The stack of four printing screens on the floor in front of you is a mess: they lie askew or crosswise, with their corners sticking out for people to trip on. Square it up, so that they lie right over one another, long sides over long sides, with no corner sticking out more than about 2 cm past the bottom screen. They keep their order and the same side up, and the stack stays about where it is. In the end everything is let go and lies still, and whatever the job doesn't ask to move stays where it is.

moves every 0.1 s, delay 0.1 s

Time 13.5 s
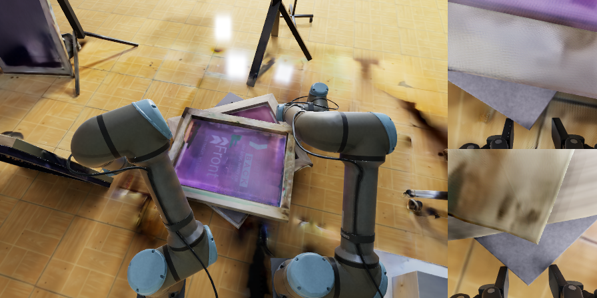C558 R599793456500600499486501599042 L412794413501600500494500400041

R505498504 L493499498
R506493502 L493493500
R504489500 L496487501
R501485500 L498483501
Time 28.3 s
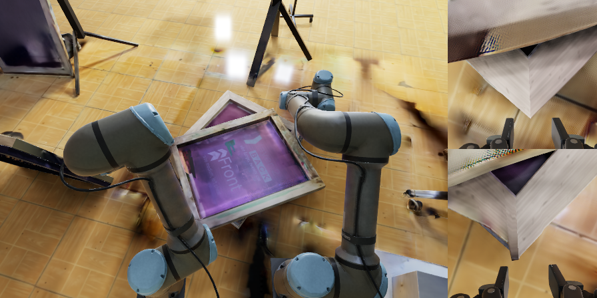C558 R601779462499600499486501599042 L410780408500600499514499401041

R502485502 L498484501
R502484501500499500540 L498484501501499500540
R502484501500499500540 L498484500501499500540
R502482501501499500540 L498482500501499500540
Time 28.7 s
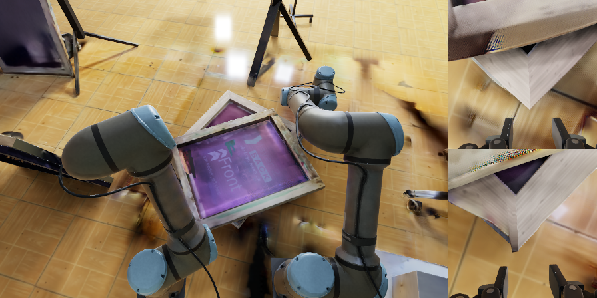C558 R601774462499600499485501599056 L409774408500600499515499401055

R502484502501500500531 L499485500500500500532
R501490501500500500519 L499490501500500500520
R500497500500500500507 L499496501500500500508
L499498501
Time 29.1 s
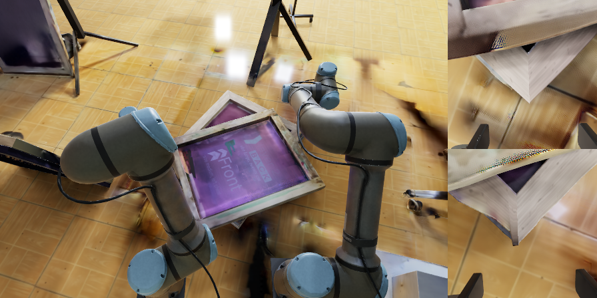C558 R602770462499600499485501599087 L409771408501600499515499401087

hold
hold
hold
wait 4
R499500494500501500460 L498500500500501500460
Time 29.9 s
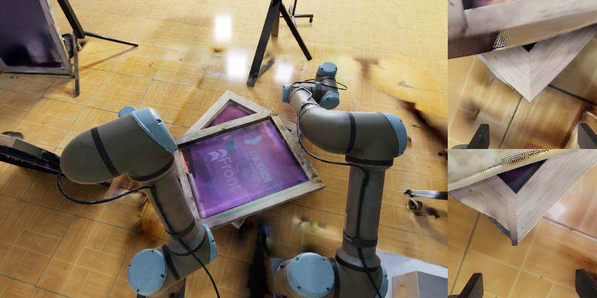C558 R602770462499600500485500599087 L409770408500600499515499401087

R498500489500502500460 L495500500500502500460
R498500489500502500460 L496500500500502500460
R499506496500501500472 L498507500500501500472
R499513499500500500487 L501513500500500500486
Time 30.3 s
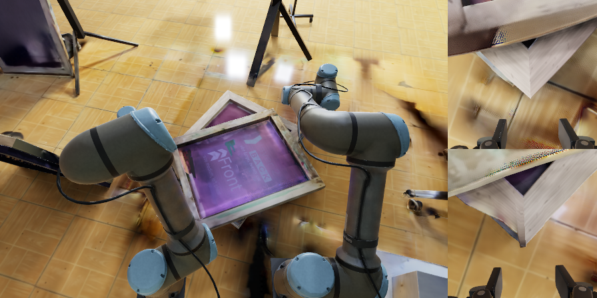C558 R601770459499600500486500599050 L407770408500600499513499401050

R499518500 L501518500
R499520499 L502518500
R499520499 L502518499
R499520499 L502518499
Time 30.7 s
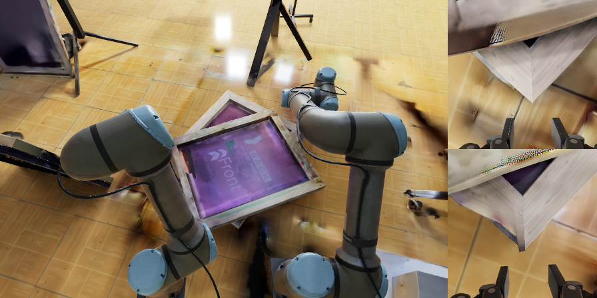C558 R601775459499600501486499599041 L407776408500600500513500401041

R499515498 L501512499
R499514499 L501513499
R499516498 L502514499
R498520499 L502518499
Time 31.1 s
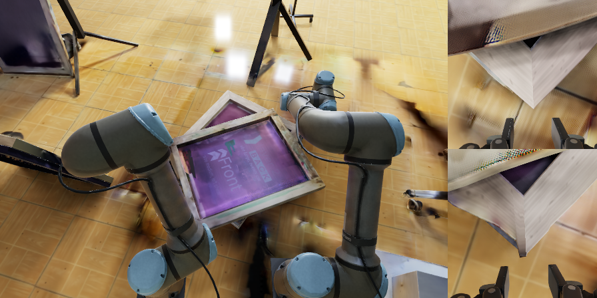C558 R601780459499600501486499599041 L408781408500600500513500401041

R498520499 L502518499
R499520499 L502518499
R499520498 L502518499
R499515498 L502512499
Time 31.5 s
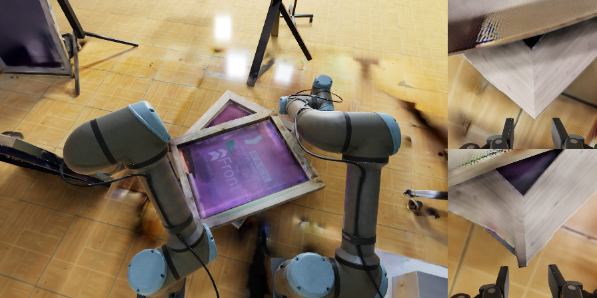C558 R601786459499600501486499599041 L408787409500600500513500401041

R497513498 L504511499
R495513498 L506511500
R491511498 L510510500
R488507497 L512505500
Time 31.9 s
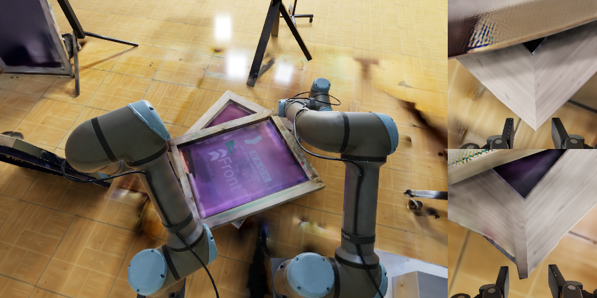C558 R600789459499600501486499599041 L409790409500600500513500401041

R494499500 L511498504
R502493504 L508494509
R508490507 L505492511
R507492507 L504493510
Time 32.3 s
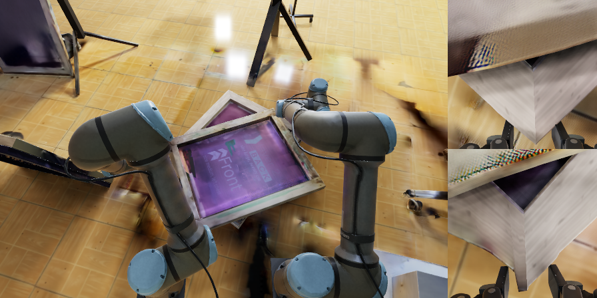C558 R598789459499600500486500599041 L412789410500600499513499401041

R506494505 L503495507500501500500
R508495504 L498496505
R511497502 L493496502
R509493501 L492491501
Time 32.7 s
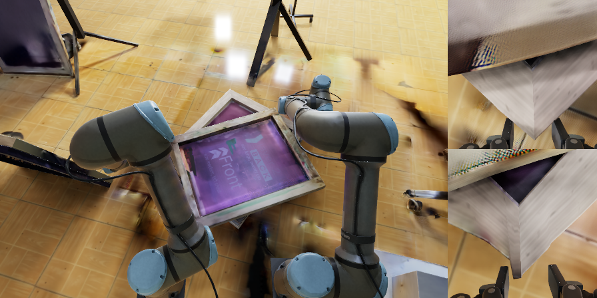C558 R601786461499600500486500599041 L413788412500600499513499401042

R505490500 L495487500
R502487500 L498483500
R502484501 L499483500
R502484501 L499483500
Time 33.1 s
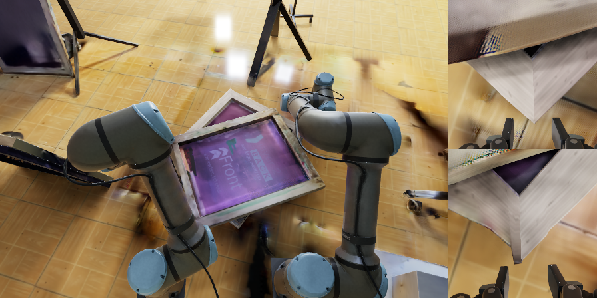C558 R603783461499600500486500599041 L411783412500600499513499401042

R502484501 L499484500
R502484501 L498484500
R501486501 L498486500
R501486501500501500540 L498486501501500500540
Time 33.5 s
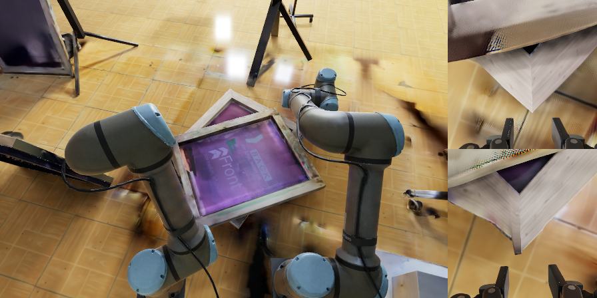C558 R603777461499600500486500599041 L410777412500600499513499401042

R502485501500501500540 L499485501500500500540
R502483501500501500540 L499483500500500500540
R502485501500500500532 L499486500500500500532
R501491501500500500519 L499492500500500500520
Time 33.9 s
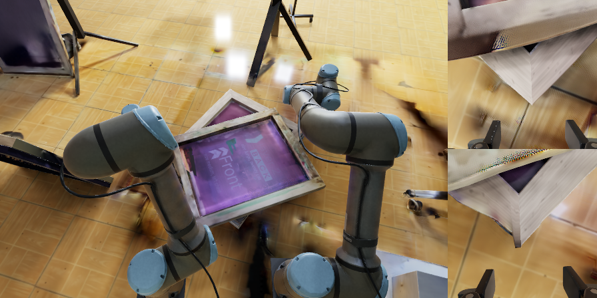C558 R604771461499600500487500599080 L410771412500600499513499401079

R501497500500500500507 L500498500500500500508
hold
hold
hold
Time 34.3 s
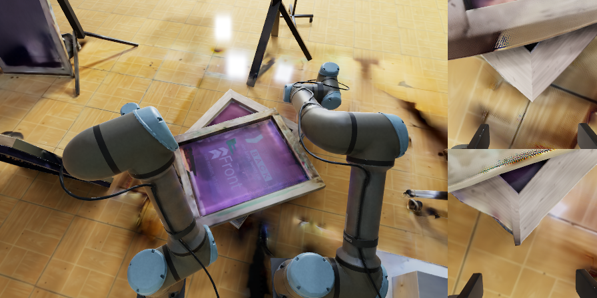C558 R604770461499600500487500599087 L410770412500600499513499401087

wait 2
L501500501500503500500
L502500503500506500500
L504500505500509500500
L505500506500511500500
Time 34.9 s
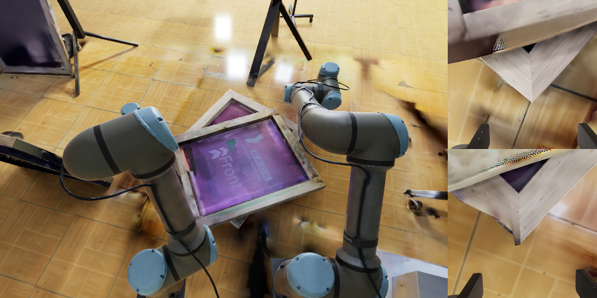C558 R604770462499600500487500599087 L410770413500600499508499400087

L507501507499515500500
L508501509499518499500
L509501511499520499500
L510501511500522499500
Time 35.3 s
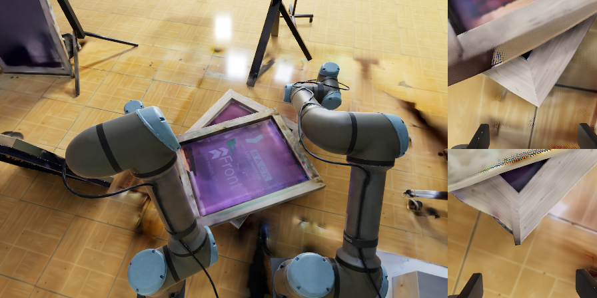C558 R604770461499600500487500599087 L413770416500600499489499401087

L512501512500524500500
L513501513500526500500
L514501514499528500500
L515502514499530499500
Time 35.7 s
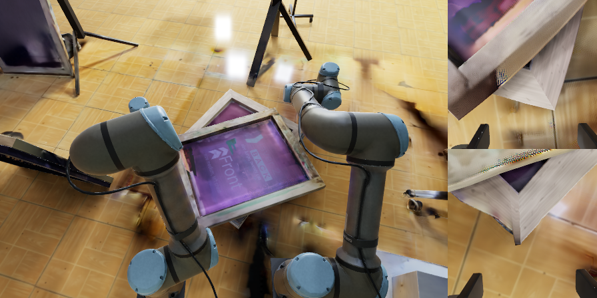C558 R604770461499600500487500599087 L417770420500600499459499409087

L516502514499531499500
L517501515500532499500
L517501515500533500500
L518501516500534500500
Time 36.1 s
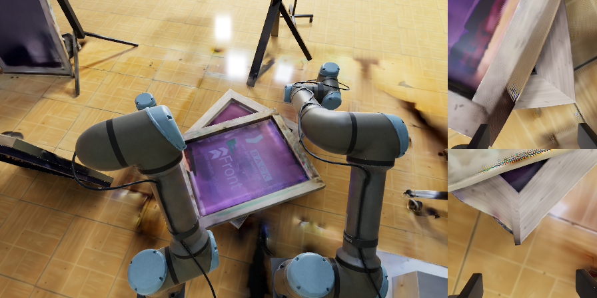C558 R604770461499600500487500599087 L423770425500600498427499432087

L519502516499535500500
L520502516499535499500
L521502515499535499500
L521502515500535499500
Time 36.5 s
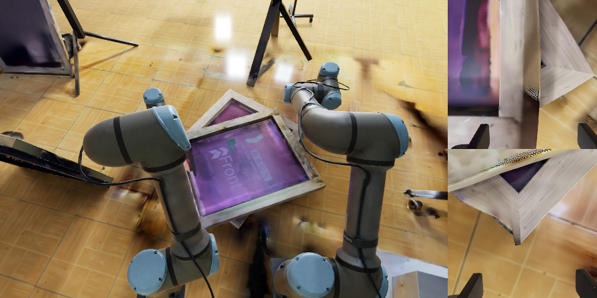C558 R604770461499600500487500599087 L430771431499600497405499470087

L522501515500535499500
L522502514500535499500
L522502514500534499500
L522502513500534500500
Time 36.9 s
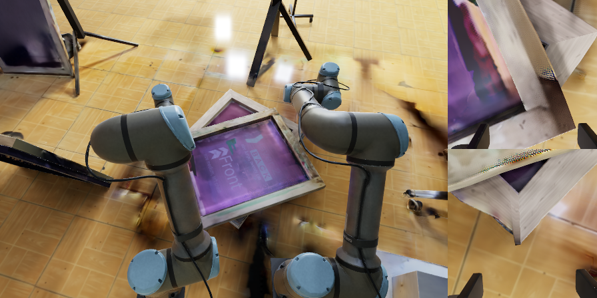C558 R604770461499600500487500599087 L437771436499600498401500514087

L521502513500533499500
L521502512500532499500
L521502511500531499500
L521502510500529500500
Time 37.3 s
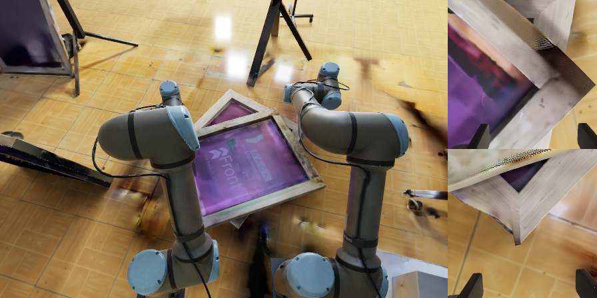C558 R604770461499600500487500599087 L445771441500600498415500553087

L520502509500528500500
L518502509500526499500
L517502508500524499500
L516502507500521499500
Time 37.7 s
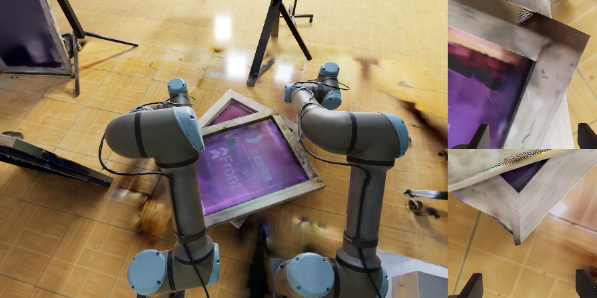C558 R604770461499600500487500599087 L452771444499600499438501579087

L514502506500519500500
L512501506500517500500
L511501505500514499500
L509501503500511499500
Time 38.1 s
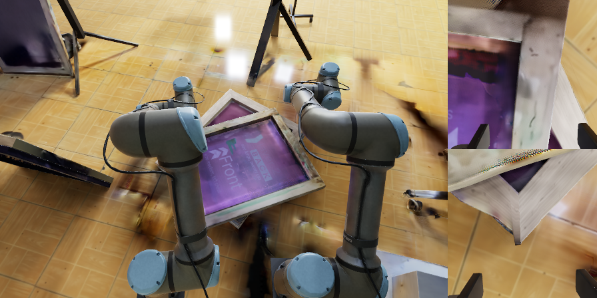C558 R604770461499600500487500599087 L457772446500600499458501591087

L507502502500508499500
L504502501500505500500
L501502501
hold
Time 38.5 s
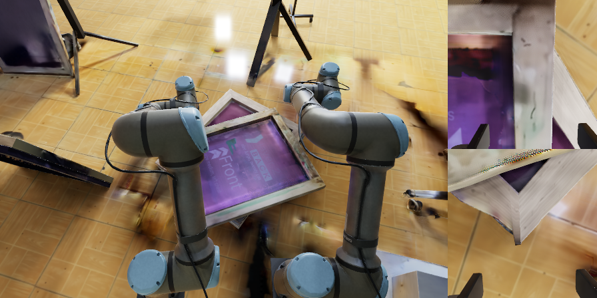C558 R604770461499600500487500599087 L459772447500600499467501594087

hold
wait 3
R499500499500498500500
R497499497500495500500
R495499495500492500500
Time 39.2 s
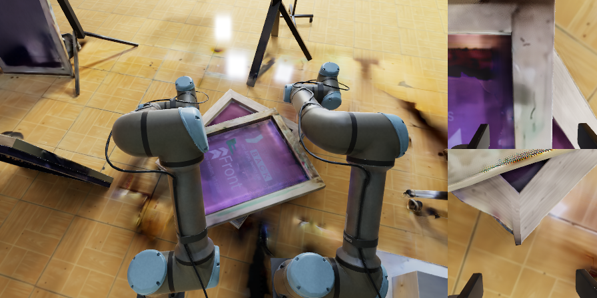C558 R604770461499600500486500599087 L459772447500600499467501594087

R493498494500490500500
R492499493500488500500
R490498491500485500500
R489498489500483500500
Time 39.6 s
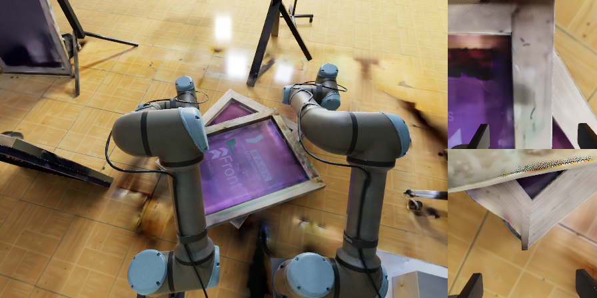C558 R602770459499600499473500596087 L459772447500600499467501594087

R488498487500481500500
R487498485500479501500
R486498483500477501500
R485498482500476501500
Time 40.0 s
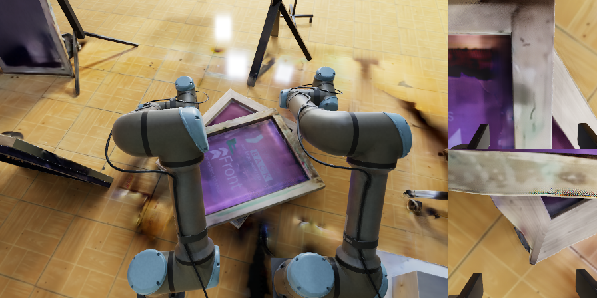C558 R598770454499600499450500587087 L459772447500600499467501594087

R485498480500475500500
R484498479500473500500
R484498477500471501500
R484498476500470501500
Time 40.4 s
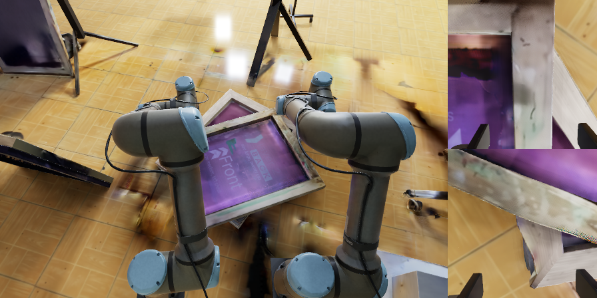C558 R592769446499600498425500566087 L459772447500600499467501594087

R484498474500469501500
R483498472500469500500
R484499471500468500500
R484499470500467501500
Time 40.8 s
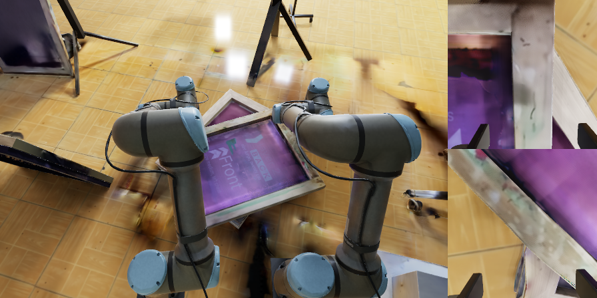C558 R587768436499600498405499532087 L459772447500600499467501594087

R485499469500466501500
R485499468500466501500
R486500467500466500500
R487500467500466500500
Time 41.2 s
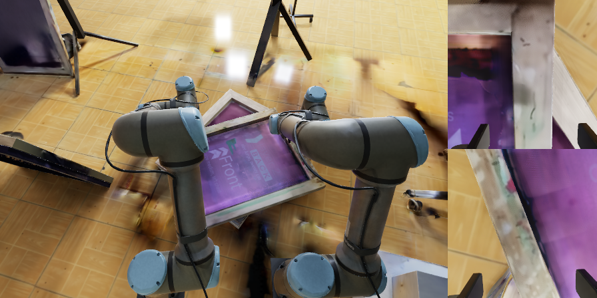C558 R581768424499600497401498490087 L459772447500600499467501594087

R487500466501466501500
R488500466501466501500
R488501465501467501500
R489501466500467500500
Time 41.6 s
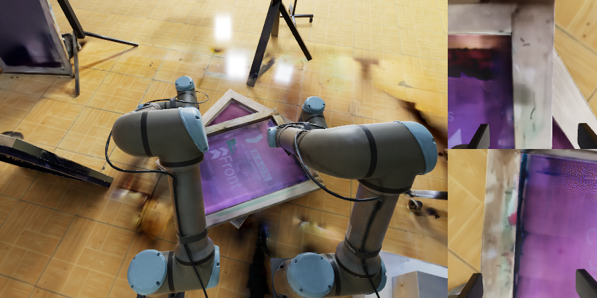C558 R577768410499600497417498445087 L459772447500600499467501594087

R490501465500467500500
R491501466500468500500
R492502466501469501500
R493502467501470501500
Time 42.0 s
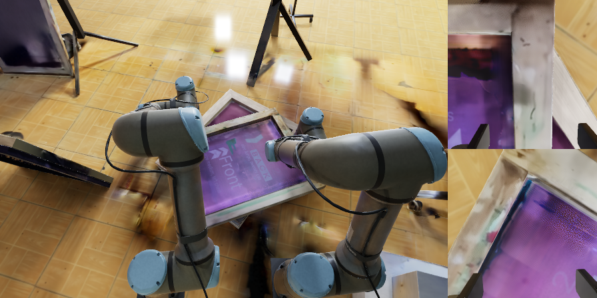C558 R574769399500600497442498419087 L459772447500600499467501594087

R494502468501470501500
R494502469500472500500
R495502470500473500500
R495502472501475500500
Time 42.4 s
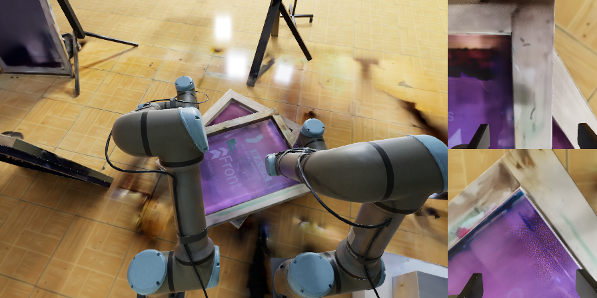C558 R572770387500600498475498403087 L459772447500600499467501594087

R497502473501476500500
R497502475501478500500
R497502477500479500500
R497502480501481501500
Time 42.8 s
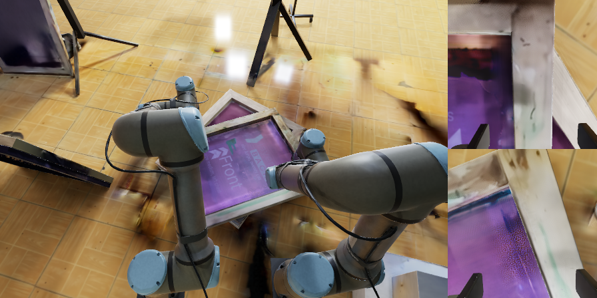C558 R571770377500600499505499400087 L459772447500600499467501594087

R498502482500483501500
R498502484500486500500
R499501486500488500500
R499501489501491500500
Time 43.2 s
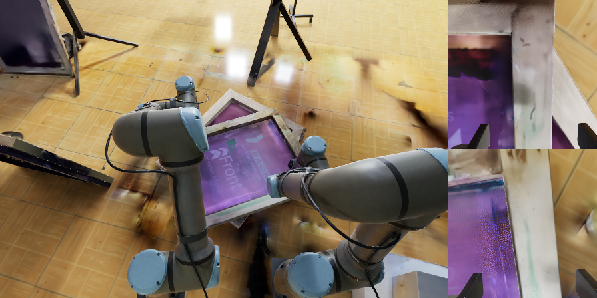C558 R570771370500600499527499404087 L459772447500600499467501594087

R499501492501493500500
R499501496500496500500
hold
hold
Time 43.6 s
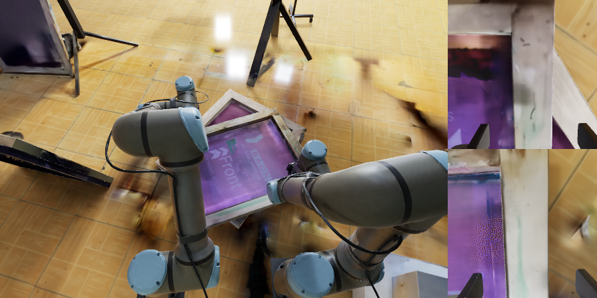C558 R570771368500600500533500406087 L459772447500600499467501594087

hold
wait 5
R500506500 L500505500
R500511500 L500511500
R500514500 L500514500
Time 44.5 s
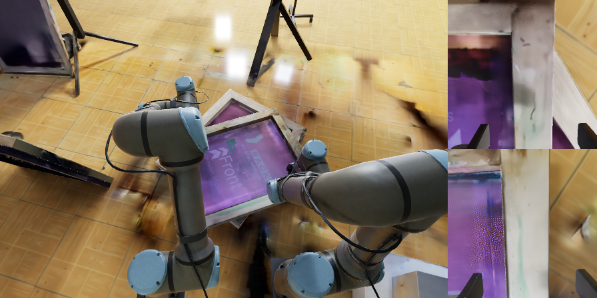C558 R570772368500600500533500406087 L459773447500600499467501595087

R500513499 L500514499
R500512499 L500512500
R500511499 L500511500
R500510499 L500510500
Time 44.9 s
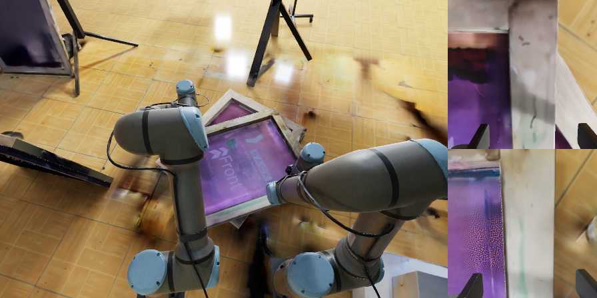C558 R570777369500600500533500406087 L459778447500600499467501594087

R500509499 L500509500
R500508499 L500508499
R500507498 L500507499
R500506498 L500506499
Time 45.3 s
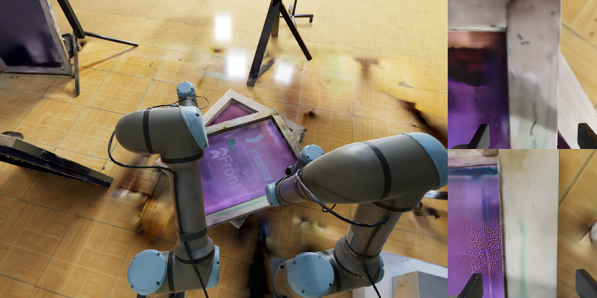C558 R570780369500600500533500406087 L459781447500600499467501594087

R500506499 L500506499
R500505499 L500506499
R500505499 L500506499
R500504499 L500504500
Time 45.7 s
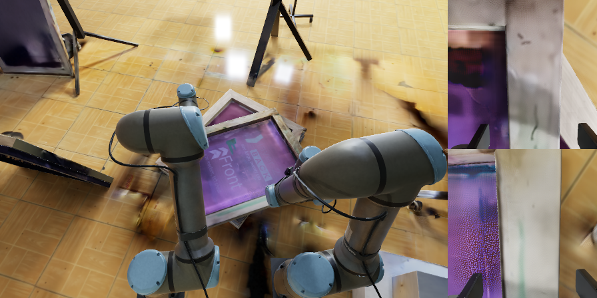C558 R570782369500600500533500406087 L459782447500600499467501594087

R500502499 L500502500
hold
R500499499500500500460 L500499500500500500460
R500498499500500500460 L500498500500500500460
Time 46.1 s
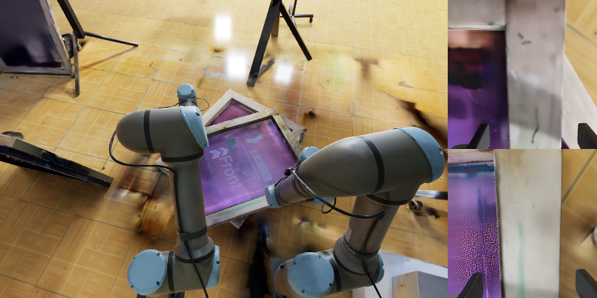C558 R570783368500600500533500406087 L459783447500600499467501594086

R500498499500500500460 L500498500500500500460
R500498499500500500460 L500497500500500500460
R500498500500500500460 L500496501500500500460
R500497500500500500460 L500496500500500500460
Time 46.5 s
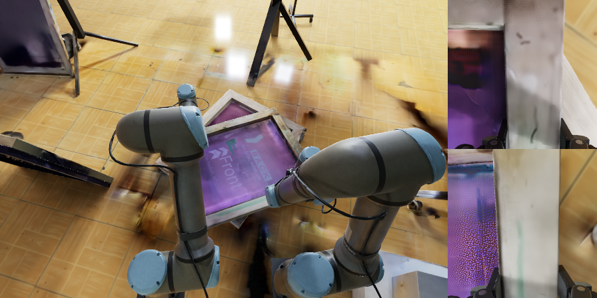C558 R570782368500600499533500406053 L459783447500600499467501594048

R500493501500500500460 L501492501500500500460
R499490501501500500460 L501488501501500500460
R499492501 L501489501
R499496501 L501494501
